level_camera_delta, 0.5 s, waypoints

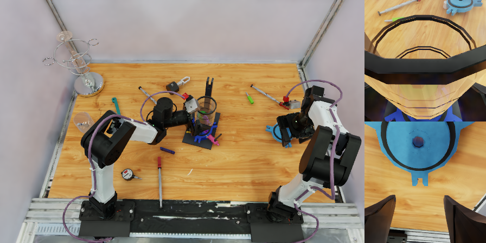R 421 889 422, -2 99 13, 99 0 17, 66. L 77 845 507, 96 12 26, 26 4 -96, 78. Camera 962, -2 86 50, 100 2 0

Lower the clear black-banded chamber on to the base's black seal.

R500500500500500500500 L494544500496499504459
